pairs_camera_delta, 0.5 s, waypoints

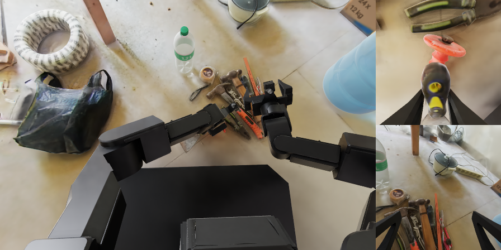R 252 -128 717, -2 -81 58, 95 -19 -24, 99. L 96 -2 875, 7 17 98, 53 82 -18, 31. Camera 951, 3 -24 -97

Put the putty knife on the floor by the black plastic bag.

R: position x=+0 y=+0 z=+0 rotation rx=-0.1 ry=+0.0 rz=+0.0 | L: position x=-4 y=-8 z=-5 rotation rx=+0.3 ry=+0.3 rz=-1.1 grip=-31
